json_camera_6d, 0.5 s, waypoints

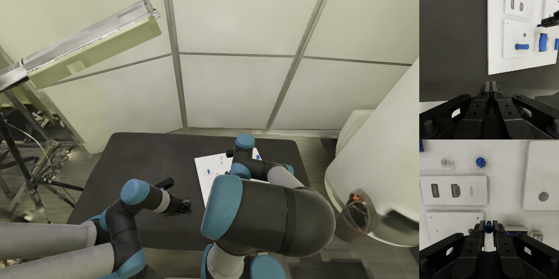R 132 210 1000, -4 71 70, 97 -14 19, 11. L -90 292 815, 50 47 73, 83 -49 -26, 1. Camera 959, 2 -66 -75
{"right": {"position": [0.132, 0.210, 1.000], "rotation": [-0.229, -0.689, 0.688, 0.973, -0.135, 0.189], "gripper": 0.011}, "left": {"position": [-0.090, 0.292, 0.815], "rotation": [-0.235, -0.734, 0.637, 0.833, -0.490, -0.257], "gripper": 0.001}}

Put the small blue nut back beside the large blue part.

{"right": {"position": [0.233, 0.119, 1.084], "rotation": [-0.248, -0.520, 0.817, 0.961, -0.026, 0.275], "gripper": 0.000}, "left": {"position": [-0.090, 0.292, 0.816], "rotation": [-0.236, -0.733, 0.638, 0.832, -0.491, -0.257], "gripper": 0.000}}
